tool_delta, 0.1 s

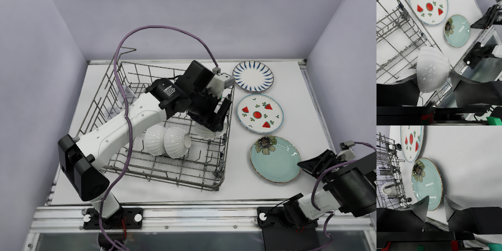R 441 808 291, -38 59 72, 70 69 -19, 42. L 80 611 368, 62 74 26, 65 -29 -70, 64. Camera 856, 0 87 50, 100 0 0

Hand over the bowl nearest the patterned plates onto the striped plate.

R500500500500500500501 L509492509519501529477
